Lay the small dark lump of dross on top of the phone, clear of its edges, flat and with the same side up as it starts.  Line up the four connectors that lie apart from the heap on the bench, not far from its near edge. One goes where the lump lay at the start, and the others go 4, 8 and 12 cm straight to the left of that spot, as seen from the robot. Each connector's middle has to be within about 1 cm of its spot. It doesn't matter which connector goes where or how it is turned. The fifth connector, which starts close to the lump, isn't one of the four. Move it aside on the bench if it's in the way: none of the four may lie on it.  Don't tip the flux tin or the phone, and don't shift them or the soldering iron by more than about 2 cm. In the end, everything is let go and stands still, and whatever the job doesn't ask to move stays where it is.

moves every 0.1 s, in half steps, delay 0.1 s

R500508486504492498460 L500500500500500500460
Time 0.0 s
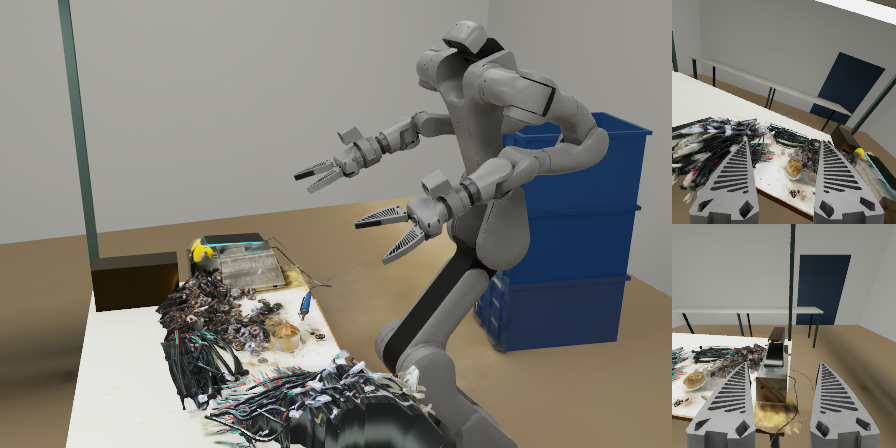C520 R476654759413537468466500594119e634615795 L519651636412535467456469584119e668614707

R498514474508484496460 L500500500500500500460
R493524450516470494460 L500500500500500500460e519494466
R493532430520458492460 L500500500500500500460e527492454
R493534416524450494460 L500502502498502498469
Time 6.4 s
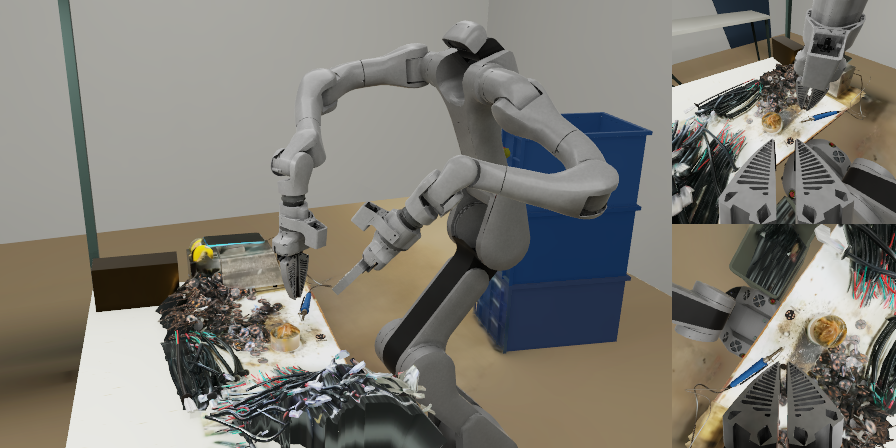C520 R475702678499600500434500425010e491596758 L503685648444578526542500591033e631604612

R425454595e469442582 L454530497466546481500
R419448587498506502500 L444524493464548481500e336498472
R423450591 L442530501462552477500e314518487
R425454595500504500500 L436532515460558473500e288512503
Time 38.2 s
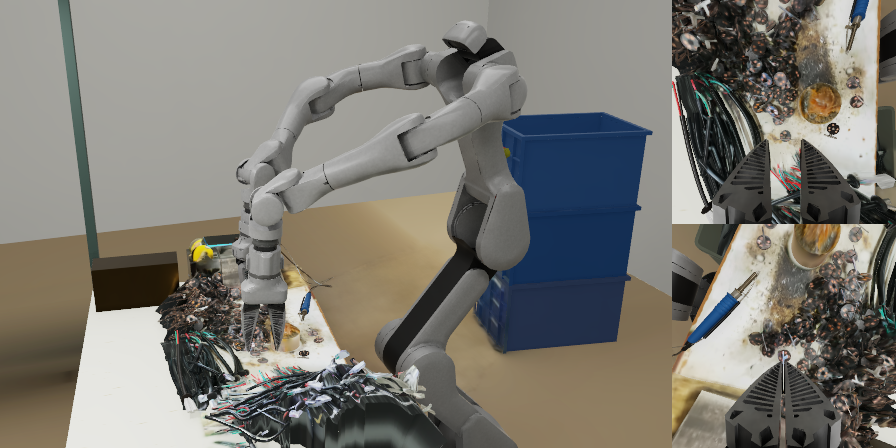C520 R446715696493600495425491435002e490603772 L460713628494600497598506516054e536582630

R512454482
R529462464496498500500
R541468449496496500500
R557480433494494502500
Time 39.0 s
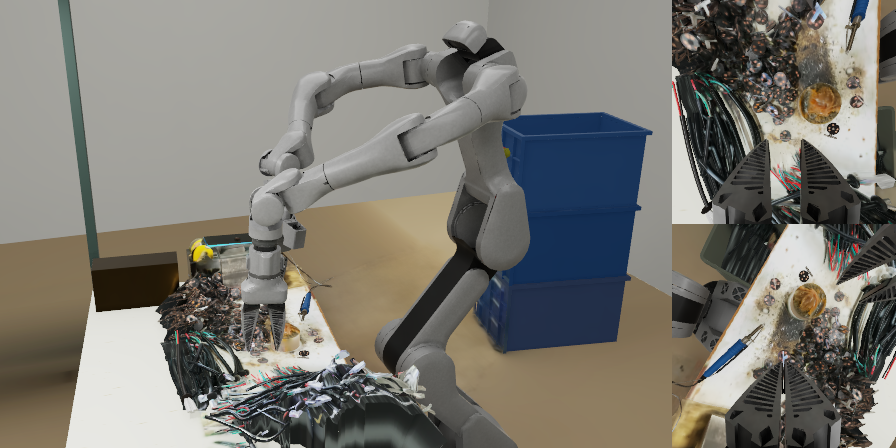C520 R462706677490599490430486430002e491601764 L460713628494600497598506516054e536582630

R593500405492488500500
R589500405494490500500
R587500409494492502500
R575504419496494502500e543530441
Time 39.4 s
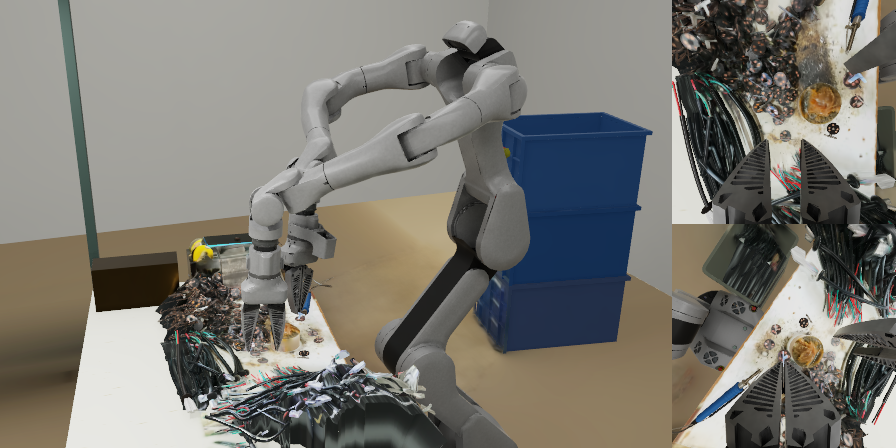C520 R482707656490598485436482425002e497605751 L460713628494600497598506516054e536582630

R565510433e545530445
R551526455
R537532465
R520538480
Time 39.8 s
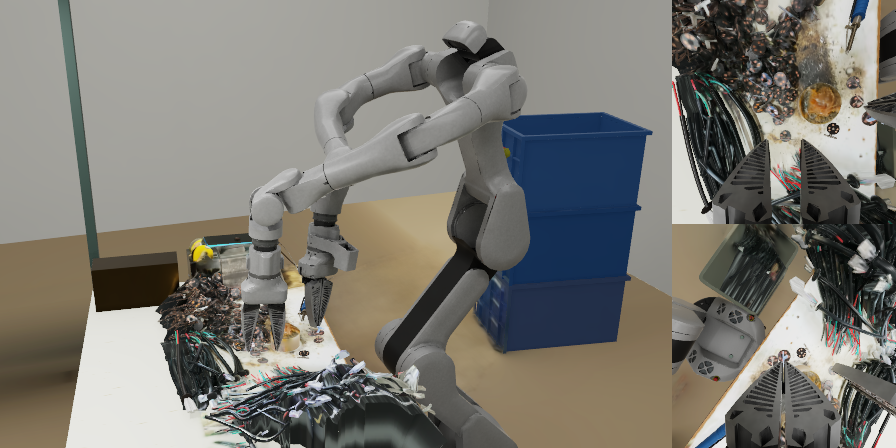C520 R490711646489598484436481425002e505609742 L460713628494600497598506516054e536582630

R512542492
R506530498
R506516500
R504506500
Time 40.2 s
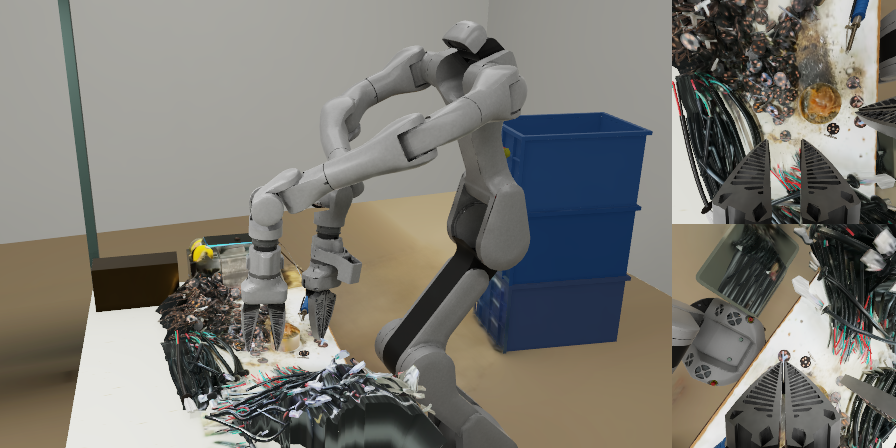C520 R492716646490598484436481425002e508613740 L460713628494600497598506516054e536582630

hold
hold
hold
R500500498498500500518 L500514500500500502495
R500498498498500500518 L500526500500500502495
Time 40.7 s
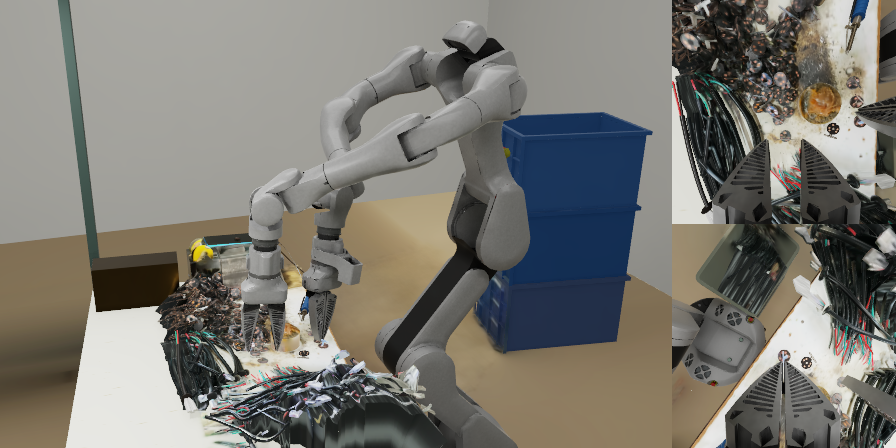C520 R492717645490598483437481425008e508613740 L460713627494600497598507516053e536583630

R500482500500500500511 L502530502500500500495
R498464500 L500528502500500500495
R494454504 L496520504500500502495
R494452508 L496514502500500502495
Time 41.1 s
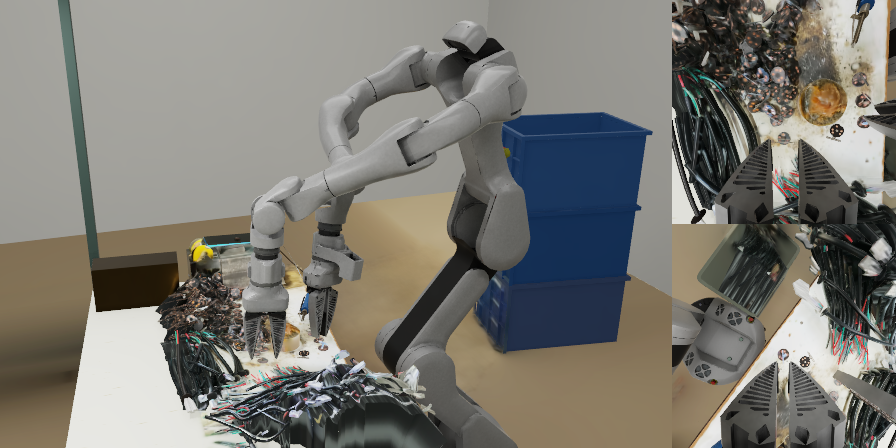C520 R492712646489598484438481424018e506611742 L460718627494600497598506517045e536585632

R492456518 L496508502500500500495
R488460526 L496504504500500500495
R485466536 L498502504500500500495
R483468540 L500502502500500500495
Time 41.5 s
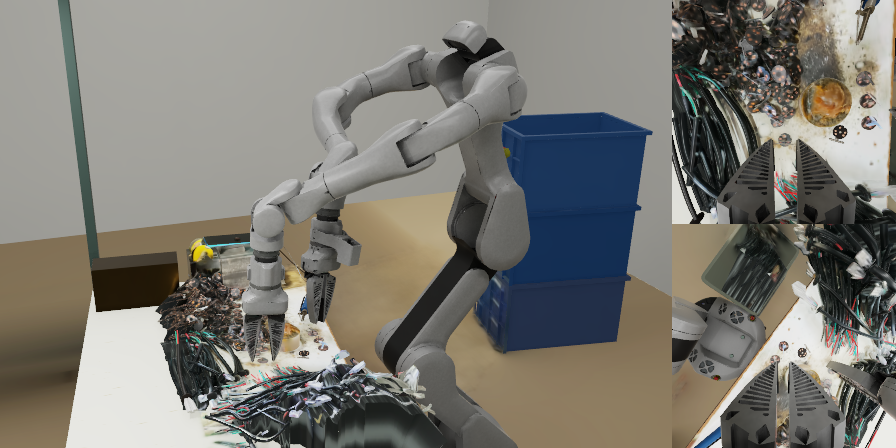C520 R490705651489598483438480424018e500606747 L460719627494600497598507517037e535586632

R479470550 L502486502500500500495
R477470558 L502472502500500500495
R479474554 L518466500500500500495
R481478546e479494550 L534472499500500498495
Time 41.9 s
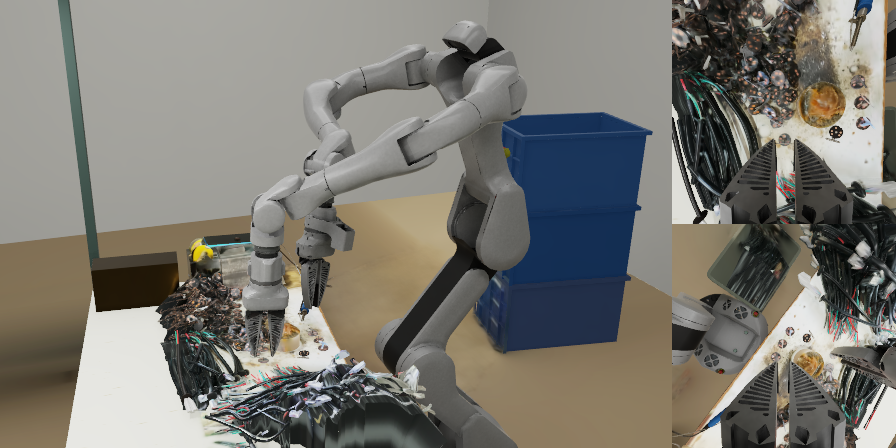C520 R487701661489598483438480424018e494604756 L461715629494600498599507516029e538583629

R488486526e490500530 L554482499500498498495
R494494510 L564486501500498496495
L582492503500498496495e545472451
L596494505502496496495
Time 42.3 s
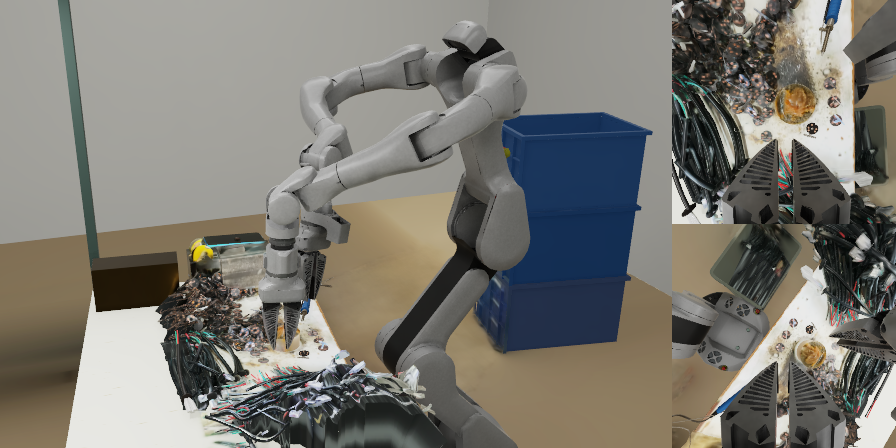C520 R485699665490598484437481425018e492603760 L475713630497600498599503515021e545578620

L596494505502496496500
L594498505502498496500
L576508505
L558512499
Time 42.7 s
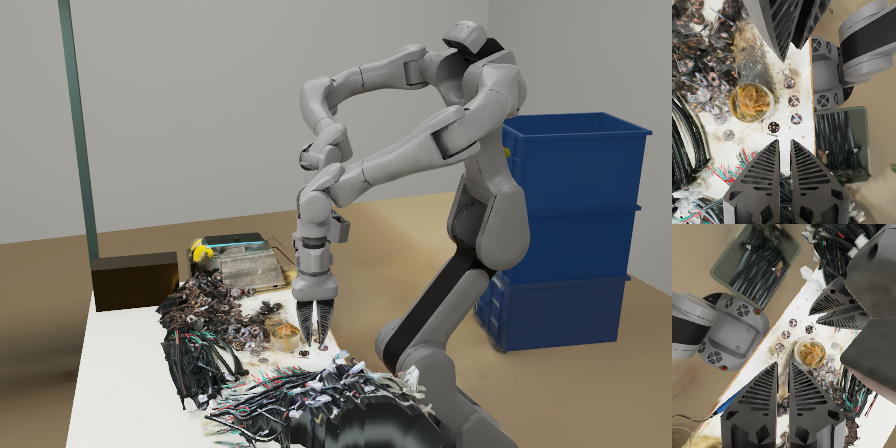C520 R485699665490598484437481425018e492603760 L493713633500600500599500516018e555575612

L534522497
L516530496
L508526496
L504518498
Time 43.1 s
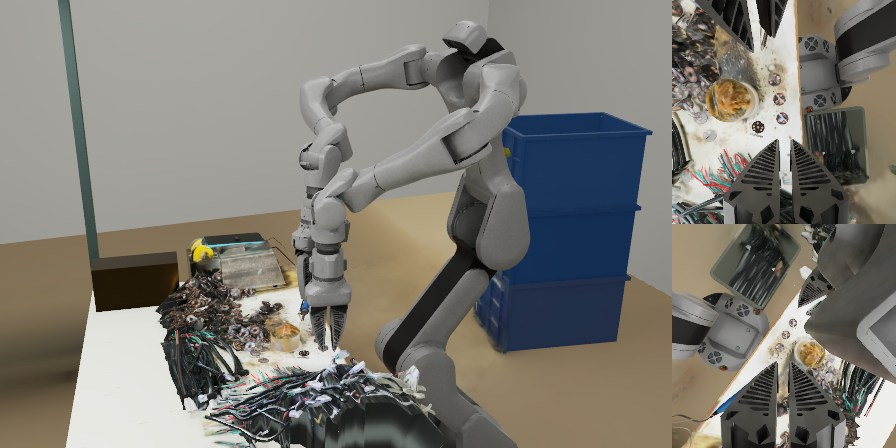C520 R485699664490598483437481425018e492603760 L498717632500600500599500516018e558576610

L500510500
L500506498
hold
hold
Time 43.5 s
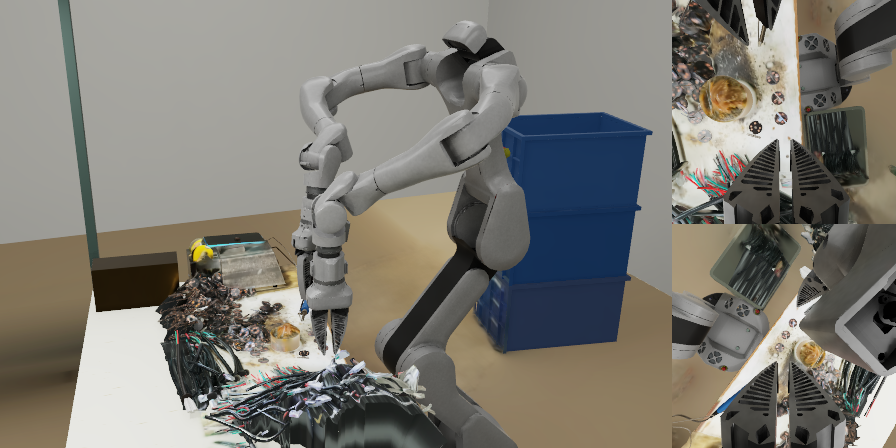C520 R485699664490598483437481425018e492603760 L498718632500600500599500517018e558577610

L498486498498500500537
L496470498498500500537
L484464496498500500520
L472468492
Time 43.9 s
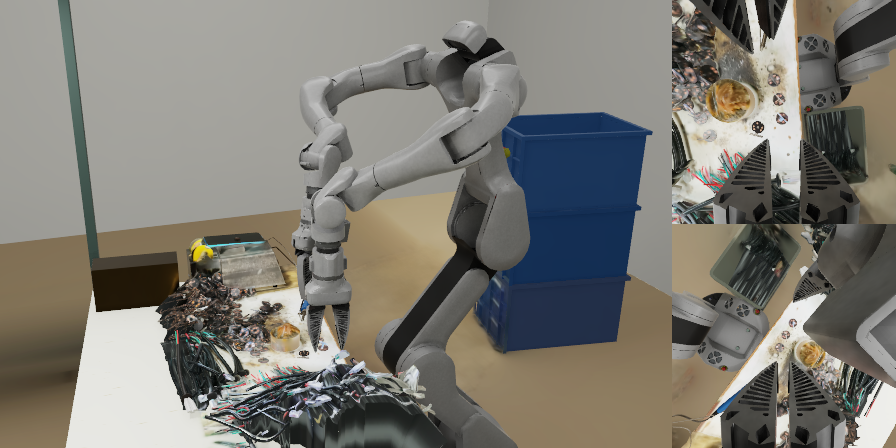C520 R485699664490598483437481425018e492603760 L497714632500600499599500516053e557576610

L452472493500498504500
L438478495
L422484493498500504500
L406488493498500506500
